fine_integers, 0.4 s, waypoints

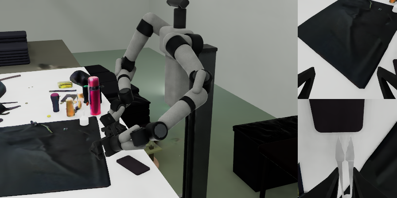R 399 105 62, 0 -1 -100, 94 35 -1, 19. L 518 393 219, 45 -78 -43, -87 -50 0, 89. Base. Camera 735 1529 824, -32 -88 -34, -94 34 0
39854,10513,6204,-17916,-25804,122,1946,51771,39272,21938,19751,-11445,12429,8902,0,0,0

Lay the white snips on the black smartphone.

36120,19214,5529,-17382,-26114,178,336,51772,39266,21950,19753,-11424,12431,8996,1,1,0
